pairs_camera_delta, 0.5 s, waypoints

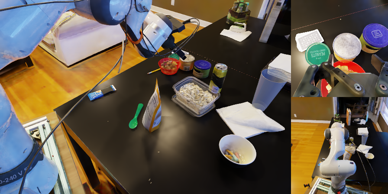R 186 -227 1046, 63 36 68, 40 60 -69, 88. Camera 623, -1 -75 -67

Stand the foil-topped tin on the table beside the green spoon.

position x=+13 y=+7 z=+20 rotation rx=+0.1 ry=-0.1 rz=-0.1
